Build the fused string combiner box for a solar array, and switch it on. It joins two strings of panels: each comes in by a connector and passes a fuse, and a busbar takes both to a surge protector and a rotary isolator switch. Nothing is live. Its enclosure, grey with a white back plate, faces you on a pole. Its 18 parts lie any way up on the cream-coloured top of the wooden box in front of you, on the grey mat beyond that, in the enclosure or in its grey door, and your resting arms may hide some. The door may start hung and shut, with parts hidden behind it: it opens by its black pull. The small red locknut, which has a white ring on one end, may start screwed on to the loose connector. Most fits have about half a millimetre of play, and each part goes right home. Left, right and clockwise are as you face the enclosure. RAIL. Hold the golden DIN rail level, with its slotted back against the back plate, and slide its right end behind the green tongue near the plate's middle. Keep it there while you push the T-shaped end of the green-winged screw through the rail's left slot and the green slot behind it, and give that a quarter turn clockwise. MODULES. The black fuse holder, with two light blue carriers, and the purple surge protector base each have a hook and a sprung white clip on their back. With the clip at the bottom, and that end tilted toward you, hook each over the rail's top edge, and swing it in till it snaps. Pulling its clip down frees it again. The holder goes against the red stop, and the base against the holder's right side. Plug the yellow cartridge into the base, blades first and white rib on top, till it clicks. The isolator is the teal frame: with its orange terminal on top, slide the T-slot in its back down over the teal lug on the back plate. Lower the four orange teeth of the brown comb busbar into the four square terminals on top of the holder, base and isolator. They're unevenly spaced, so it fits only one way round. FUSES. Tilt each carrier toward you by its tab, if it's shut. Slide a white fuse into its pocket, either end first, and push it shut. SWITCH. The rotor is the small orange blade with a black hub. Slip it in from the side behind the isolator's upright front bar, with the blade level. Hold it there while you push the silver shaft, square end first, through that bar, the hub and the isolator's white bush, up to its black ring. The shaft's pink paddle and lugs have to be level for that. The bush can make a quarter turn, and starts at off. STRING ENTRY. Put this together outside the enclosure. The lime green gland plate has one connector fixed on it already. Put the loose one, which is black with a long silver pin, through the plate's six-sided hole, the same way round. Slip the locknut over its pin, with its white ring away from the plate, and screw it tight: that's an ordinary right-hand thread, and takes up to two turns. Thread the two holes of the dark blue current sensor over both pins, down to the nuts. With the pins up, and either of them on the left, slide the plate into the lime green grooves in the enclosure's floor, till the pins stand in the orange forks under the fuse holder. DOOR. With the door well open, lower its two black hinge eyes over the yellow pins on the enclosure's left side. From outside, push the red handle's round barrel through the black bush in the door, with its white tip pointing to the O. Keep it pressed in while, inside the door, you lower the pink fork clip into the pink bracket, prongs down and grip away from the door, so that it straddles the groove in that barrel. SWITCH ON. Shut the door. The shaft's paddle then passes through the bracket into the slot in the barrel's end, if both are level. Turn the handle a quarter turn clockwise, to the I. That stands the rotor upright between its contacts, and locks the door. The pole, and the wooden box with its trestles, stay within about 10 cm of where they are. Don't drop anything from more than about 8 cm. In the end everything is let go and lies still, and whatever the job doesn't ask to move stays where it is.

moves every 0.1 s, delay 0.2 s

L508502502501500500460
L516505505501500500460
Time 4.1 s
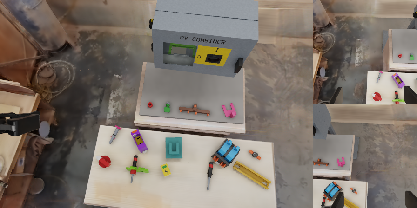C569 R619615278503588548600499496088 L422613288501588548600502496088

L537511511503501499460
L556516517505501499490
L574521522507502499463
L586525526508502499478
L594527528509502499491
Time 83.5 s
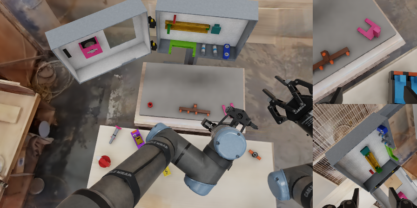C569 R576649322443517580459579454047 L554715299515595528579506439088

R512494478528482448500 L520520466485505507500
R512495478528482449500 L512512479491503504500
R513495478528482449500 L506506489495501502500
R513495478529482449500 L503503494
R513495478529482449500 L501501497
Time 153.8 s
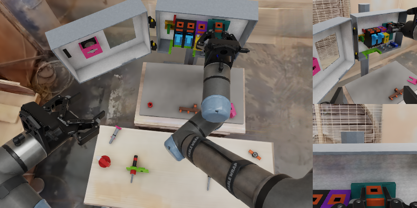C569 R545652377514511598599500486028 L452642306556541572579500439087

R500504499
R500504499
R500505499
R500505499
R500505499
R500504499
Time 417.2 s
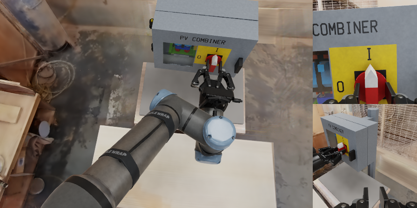C569 R620630298448548571581501559020 L542665350514500599599505486040

L493500465
L492500458
L492500455
L492500455
L493500462
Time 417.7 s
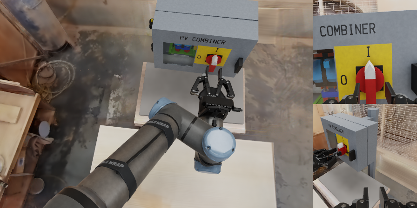C569 R620630298448548571581501559020 L541665342514500599599505486040

L494500470
L496500480
L497500488
L498500494
L498500497
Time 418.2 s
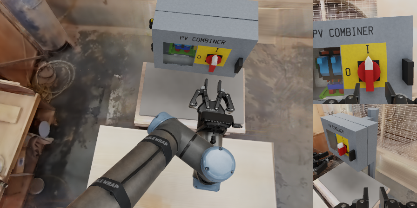C569 R620630298448548571581501559020 L540665332514500599599505486040

hold
hold
hold
hold
hold
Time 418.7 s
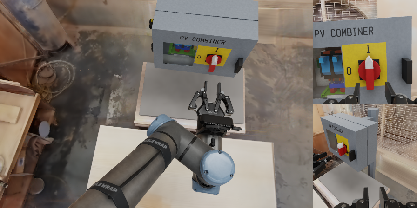C569 R620630298448548571581501559020 L539665330514500599599505486040

hold
hold
hold
hold
hold
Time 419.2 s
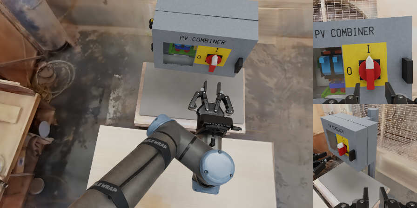C569 R620630298448548571581501559020 L539665331514500599599506486040

hold
hold
hold
hold
hold
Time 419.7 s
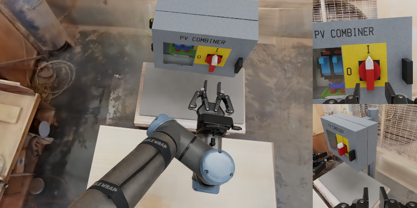C569 R620630298448548571581501559020 L539665331514500599599505486040

done
